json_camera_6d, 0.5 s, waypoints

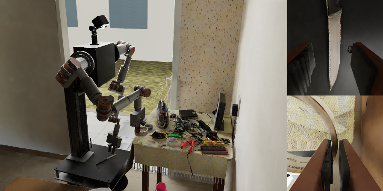R -38 230 1690, -1 94 34, -36 31 -88, 7. L -288 496 2292, -24 96 9, -71 -25 66, 37. Camera 876, 0 -94 -34
{"right": {"position": [-0.038, 0.230, 1.690], "rotation": [0.934, 0.129, -0.334, -0.358, 0.313, -0.880], "gripper": 0.007}, "left": {"position": [-0.288, 0.496, 2.292], "rotation": [-0.659, -0.094, -0.746, -0.711, -0.245, 0.659], "gripper": 0.037}}

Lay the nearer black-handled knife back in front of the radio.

{"right": {"position": [-0.038, 0.230, 1.689], "rotation": [0.934, 0.129, -0.334, -0.358, 0.312, -0.880], "gripper": 0.000}, "left": {"position": [-0.289, 0.508, 2.301], "rotation": [-0.653, -0.091, -0.752, -0.717, -0.244, 0.653], "gripper": 0.030}}
